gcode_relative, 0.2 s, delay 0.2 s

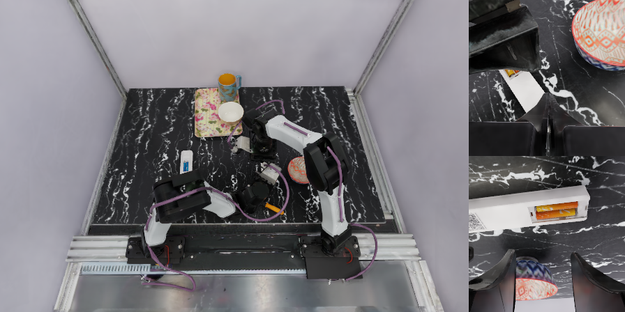R 330 -119 65, 5 -2 -100, 100 -7 5, 57. L 249 -110 67, 81 -53 -25, -56 -83 -5, 0. Camera -176 14 958, 50 1 -86, 0 -100 -1

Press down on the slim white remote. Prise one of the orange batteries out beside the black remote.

T1 G91 G1 X0.5 Y0.2 Z-0.1 A0.1 B-0.1 C0.0 S58.0
T2 G91 G1 X-1.5 Y-0.7 Z-0.5
